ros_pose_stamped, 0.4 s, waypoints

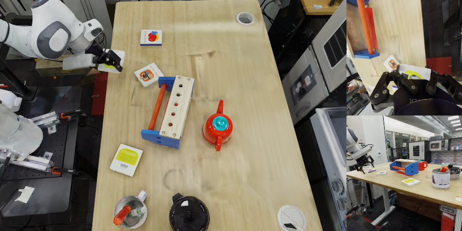R 385 209 70, 39 -6 -92, -88 25 -40, 86. Camera 588 -392 848, 3 45 -89, 100 -6 1
pose: {position: {x: 0.3845, y: 0.2094, z: 0.0699}, orientation: {x: -0.595, y: 0.778, z: -0.147, w: 0.140}}
gripper: {position: 0.0859}

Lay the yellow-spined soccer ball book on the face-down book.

pose: {position: {x: 0.3852, y: 0.0322, z: 0.0815}, orientation: {x: -0.375, y: 0.914, z: -0.138, w: 0.074}}
gripper: {position: 0.0459}
